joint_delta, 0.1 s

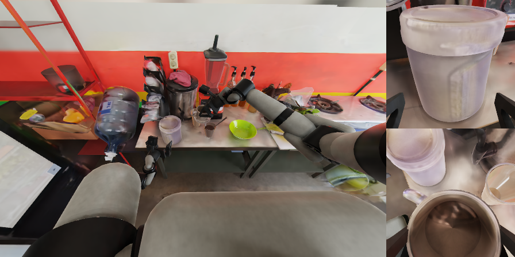R joints -38 28 -35 -100 18 52 -42, 596 -6 229, 28 60 -75, 91 -42 -1, 73. L joints 26 37 -3 -109 23 -14 -11, 512 220 80, 94 -31 -10, -32 -95 0, 89. Torso joints 691. Base. Camera 66 60 636, 70 -1 -71, -1 -100 1

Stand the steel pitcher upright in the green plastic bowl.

R515523514476516502505492 B500500500
